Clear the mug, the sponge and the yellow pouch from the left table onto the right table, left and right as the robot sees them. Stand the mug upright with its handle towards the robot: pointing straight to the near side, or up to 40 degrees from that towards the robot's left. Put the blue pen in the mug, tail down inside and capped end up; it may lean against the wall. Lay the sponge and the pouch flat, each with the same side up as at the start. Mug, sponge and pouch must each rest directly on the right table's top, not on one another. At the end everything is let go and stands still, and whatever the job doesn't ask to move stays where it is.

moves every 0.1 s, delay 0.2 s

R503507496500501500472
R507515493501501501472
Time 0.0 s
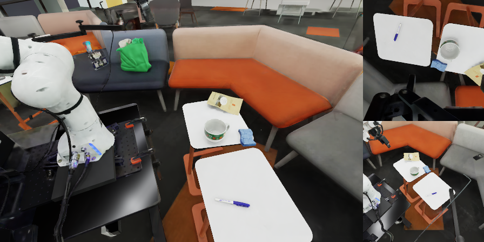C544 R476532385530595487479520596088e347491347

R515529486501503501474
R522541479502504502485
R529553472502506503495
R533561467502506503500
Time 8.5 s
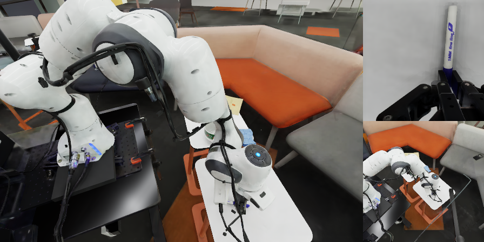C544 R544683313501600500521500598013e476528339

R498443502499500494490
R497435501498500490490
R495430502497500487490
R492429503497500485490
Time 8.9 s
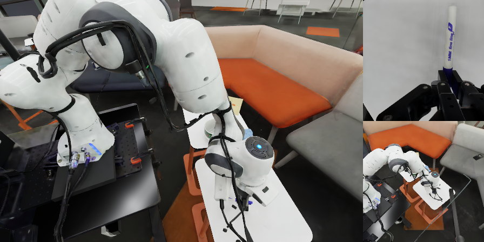C544 R546673313505600499521500598013e473520339

R490432509498500484490
R489436515498499484490
R488449522500494486490
R488460527502489489490
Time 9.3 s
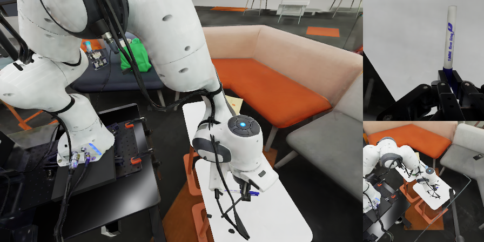C544 R547654314521598495521500598013e466506340

R489472531503485491490
R491480531503483493490
R493486536503480493490
R495491542504479492490
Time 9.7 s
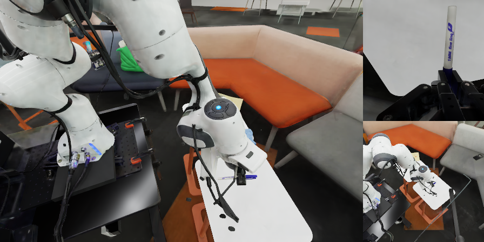C544 R545643323533594500510496599013e457497336

R495494549505476491490
R496496554505475491490
R497499560506473490490
R499501564507472489490
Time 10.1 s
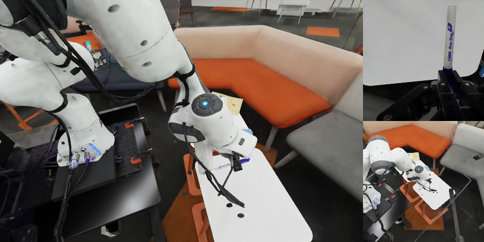C544 R542640337538591513487492599013e452496327

R500501568508470488490
R500501569509470488490
R501501570509470487490
R501501571509470487490
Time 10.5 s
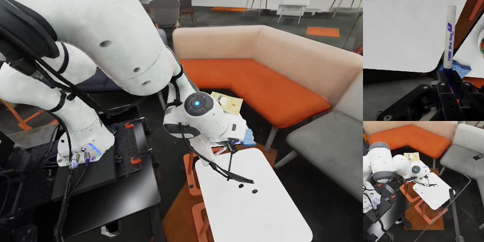C544 R540639358540587530457489590013e449501318

R501502572509469488490
R501502572510469489490
R503503569509469489490
R505503567509470489490
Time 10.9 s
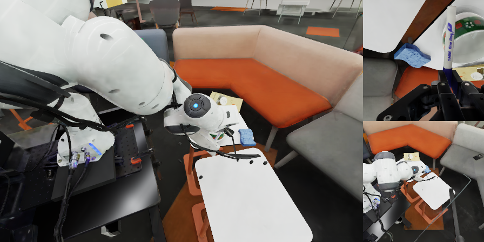C544 R537638380537579549429490570013e450511309

R505505564509471490490
R505505563509472491490
R506506552508477492490
R507506542507481493490
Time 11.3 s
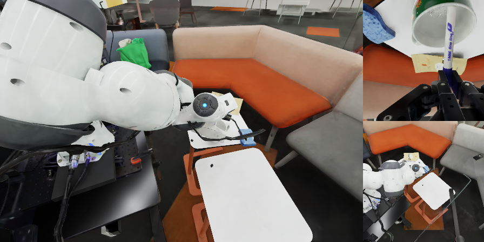C544 R535637402527571565410494543013e452525303

R506508530505486495490
R506509523503489497490
R506509514501492498490
R506509507500495500490
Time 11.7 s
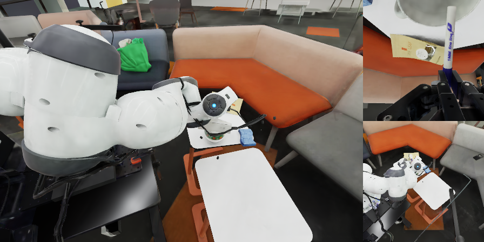C544 R535636415519565574403499526013e455537301

R505509502499497500490
R504509500
R504509499
R503509499
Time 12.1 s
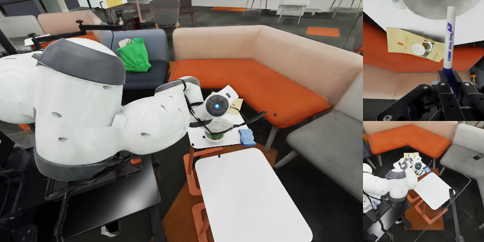C544 R536636418517563576402500522013e456540301

R503508499
R502507500
R501505500
R500504500
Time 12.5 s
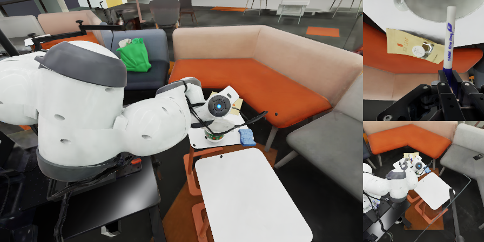C544 R536638418516563576402501520013e456541301

R499502499
hold
hold
hold
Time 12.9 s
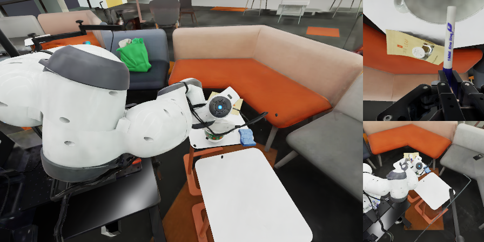C544 R537639418515564576402500520013e456543301

hold
R499507497
R499514496
R500528494
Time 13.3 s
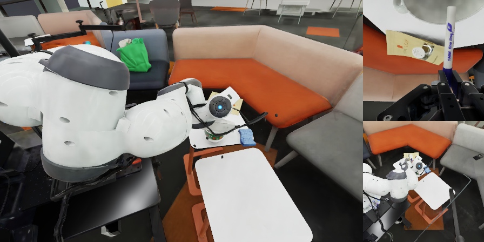C544 R537639418515564576402500520013e456543301

R501538494
R502545496
R503547499
R504541502503500498490
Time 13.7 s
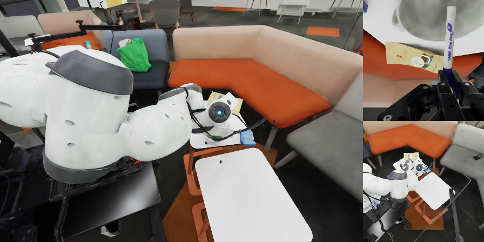C544 R535647415514566574402498521013e457545301

R505534504503500497490
R506525504503500497490
R506519504502500497490
R506511503502500497490e503511504
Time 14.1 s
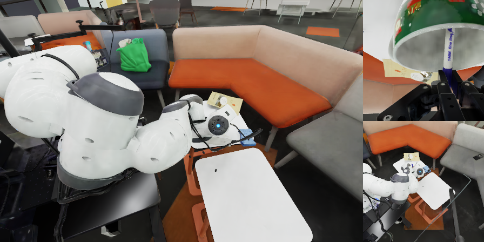C544 R535659413513566574402497520013e458554302

R505506503501499497490
R504502503501500497490
R503500503
R503499503
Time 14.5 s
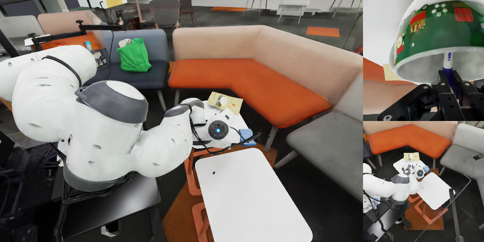C544 R535663414514565575402498520013e458558303

R503499502
R502499502
hold
hold
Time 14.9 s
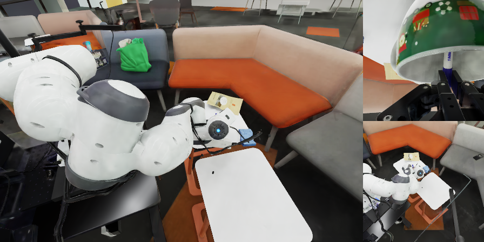C544 R536663414515565575402499520013e459558303

hold
hold
R498499500
R498499500
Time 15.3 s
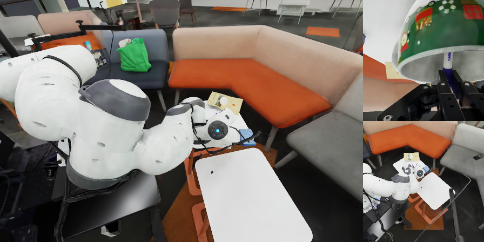C544 R536663414516564575402500521013e459558304

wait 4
R500499499500500500522
R500499499500500500522
R500499499500500500522
R499498499500500500512
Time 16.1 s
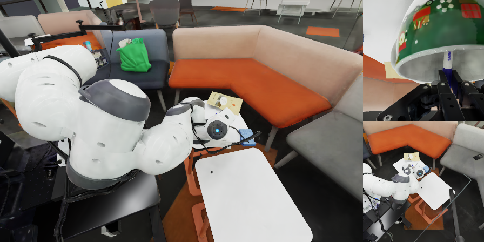C544 R536663415516564575402500520017e459558304

R499491496
R498484493
R496470485
R494458479
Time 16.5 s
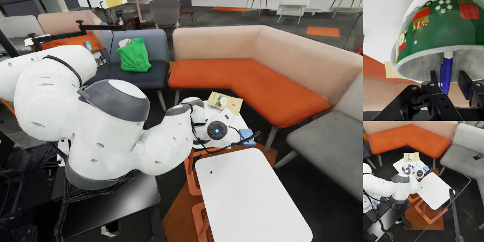C544 R536663414516564575402500521035e458557303

R492463479498507505500e490452491
R489473482496514510500e499445502
R489485488494521514500
R490491493493524516500
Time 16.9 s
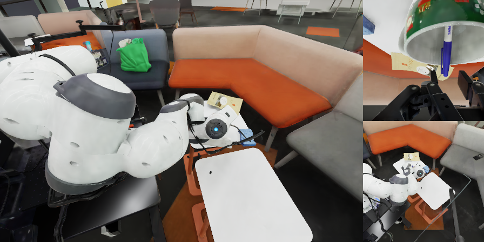C544 R536654409519563575403499525035e455550300

R492496495492525516500
R495497494491526516500
R497496493491527516500
R498495492491528517500
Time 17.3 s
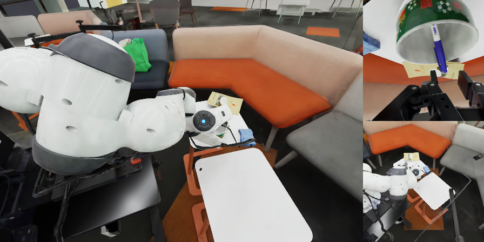C544 R533651407527568568413487548035e458537305

R498493492492528516500
R498493492492527515500
R497493492493526515500
R497494493494526515500
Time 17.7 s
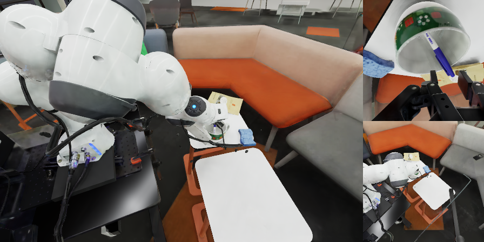C544 R532652405533577554434478572035e465523319

R497494494494526514500
R497494495495526513500
R497494497495525513500
R497494499496525513500
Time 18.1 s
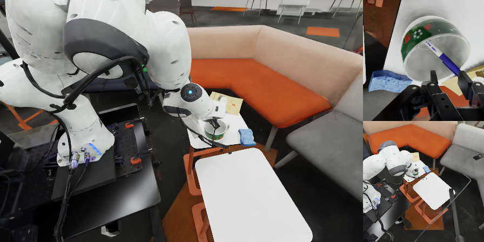C544 R531652401533585540459475588035e468513334

R497494500496524513500
R497495502497523513500
R498495504498521513500
R500495506499520512500
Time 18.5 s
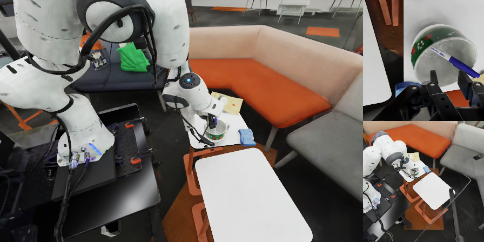C544 R530651398532591526485477596035e467505349

R501496507499519511500
R500497508500518511500
R499498510500516510500
R499499511501516510500
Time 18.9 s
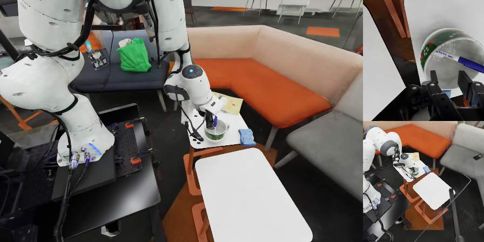C544 R529651396527595516508481598035e464498364

R498500511501515510500
R498501511501515510500
R498501510500515510500
R497502510500516511500
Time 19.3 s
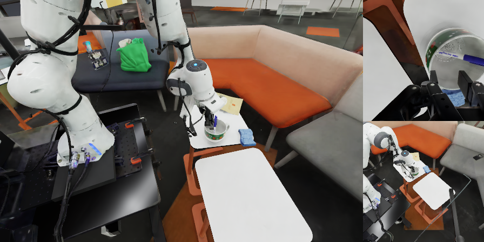C544 R528650395522597510525485596035e459496377

R496502510500518512500
R495503509499519512500
R495503508498520513500
R495505506497521514500
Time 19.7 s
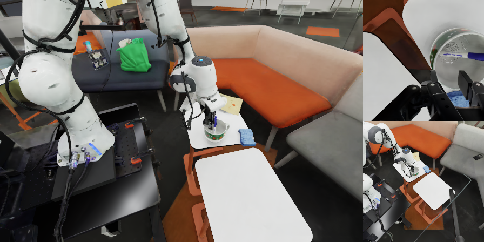C544 R528649394515599505542489590035e455495387

R496506505497518512500
R498508504497515511500
R499510504497509508500
R500510504498504506500
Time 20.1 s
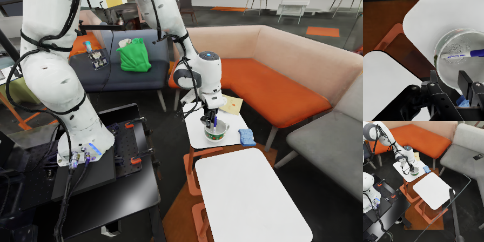C544 R526648394506600502561495579035e451494393

R500510505498501505500
R499510506499500505500
R499509507499500504500
R500508507499500504500
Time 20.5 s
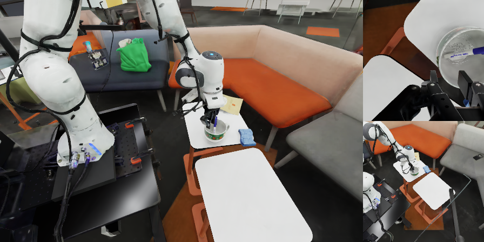C544 R526648393504600501565497576035e451495395

R501507506499500503500
R501506504
R501504502
hold
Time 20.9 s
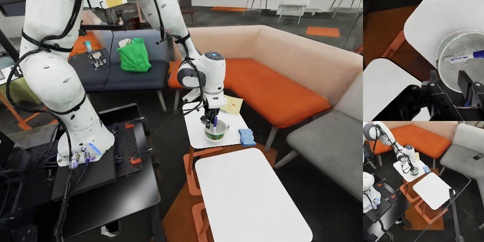C544 R526650395501600500565499576035e452496395

hold
R499498500
R499497500
R499498500
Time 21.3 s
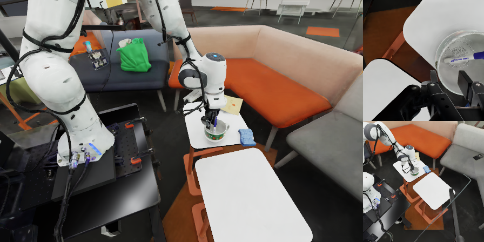C544 R526651395500600500565500576035e452498396

R498498500
R498498500
R498498500
R498498500
R498498500
R498505499500500500516
R498513499500500500516
R498525498500500500514
R499536498
R501541497
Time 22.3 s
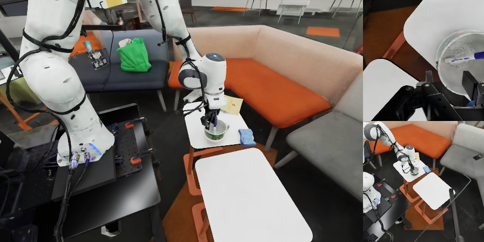C544 R526652395500600500565500576048e453498396

R506541498
R509536499
R510530500
R510524501501499497500
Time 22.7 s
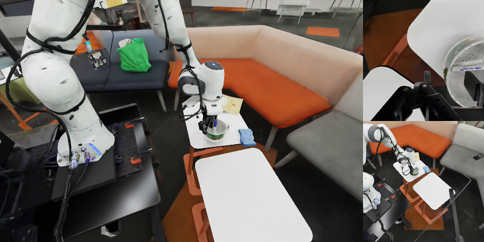C544 R523660394498600499566502575051e457502397

R510520501501499497500
R509516501501499497500
R508512501501499497500
R508510501501499497500
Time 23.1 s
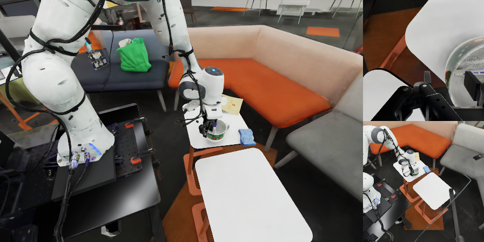C544 R524665394498600499566502575051e459506397

R507509501501499497500
R507509501
R507509500
R505508500
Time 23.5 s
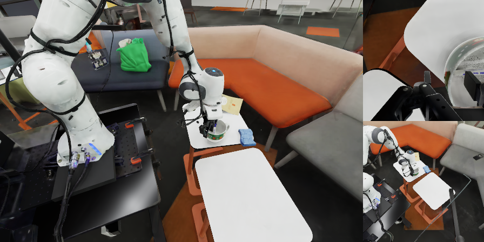C544 R524665394498600499566502575051e460507397

R504506499
R502503500
hold
hold
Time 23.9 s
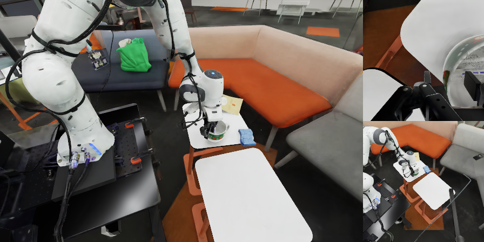C544 R525668394500600499565500576051e461509397

R500498501
hold
hold
hold
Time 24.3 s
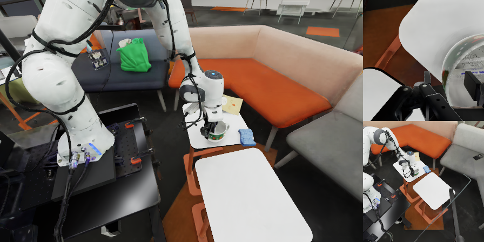C544 R526668394501600500565500576051e462509397

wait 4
R499499500500500501460
R499499500500500501460
R499499500500500501460
R499499500500500501463
R499499500500500501473
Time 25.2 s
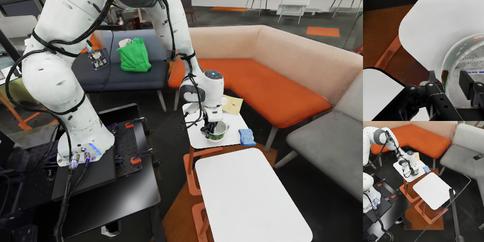C544 R526668394501600500565500576033e462509397

R499499500500500501482
R499499500500500501492
R497500499500500501494
R497502498500500501494
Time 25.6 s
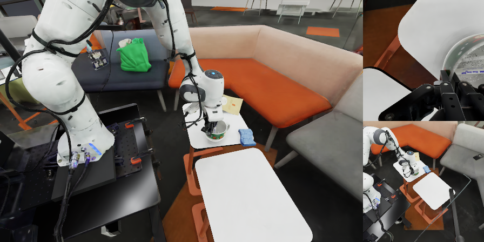C544 R526667395501600500565500576007e462509397

R496502498500500501495
R496502498
R496502498
R496502498
R496502498
R496495498
R496488498
R497472497
